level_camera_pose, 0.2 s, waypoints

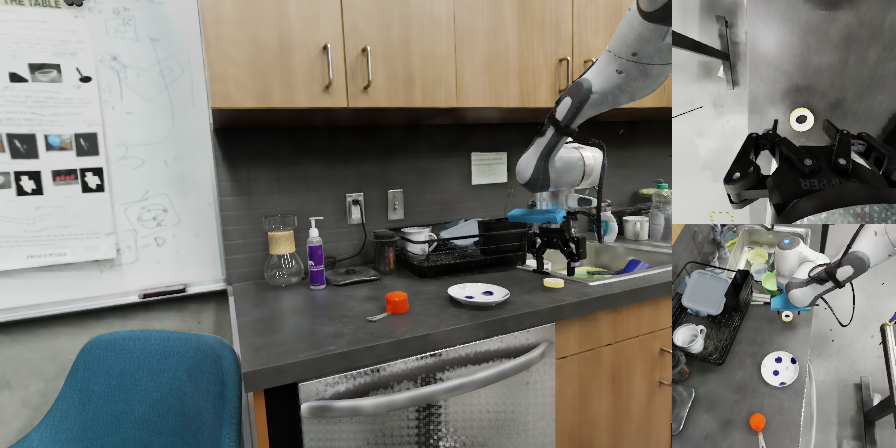R 556 269 905, 0 100 -2, -41 2 91, 76. Camera 305, -1 11 99, 100 7 0
R639567476500600498459502591076

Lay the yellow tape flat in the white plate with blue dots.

R639572478500600500460500592076
